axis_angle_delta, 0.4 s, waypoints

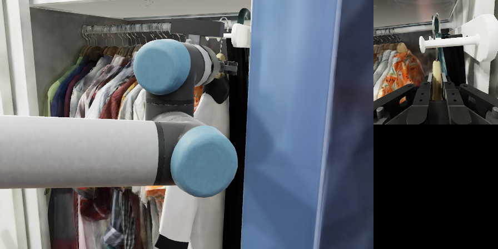R 582 -167 810, 100 6 -3, 6 -99 -9, 12. Camera -130 -414 838, 89 40 -21, 40 -91 0

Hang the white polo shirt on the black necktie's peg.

position: 1.1 0.0 -1.2; rotation: -0.70 -0.03 0.71 0.1; gripper: 0.0
